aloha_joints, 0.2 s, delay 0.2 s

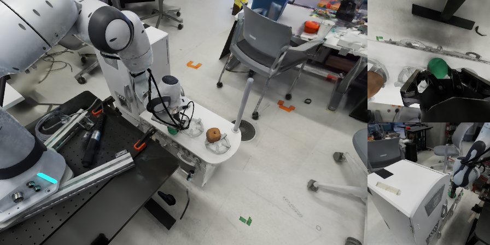R joints 2 73 -3 -98 18 172 -32, 550 -25 29, 0 0 -100, -27 96 0, 53. Camera 101 -501 900, 47 41 -78, 67 -74 0
[0.040, 1.277, -0.050, -1.716, 0.308, 2.998, -0.554, 0.61]

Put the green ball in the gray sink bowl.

[0.058, 1.199, -0.061, -1.783, 0.310, 2.981, -0.544, 0.14]
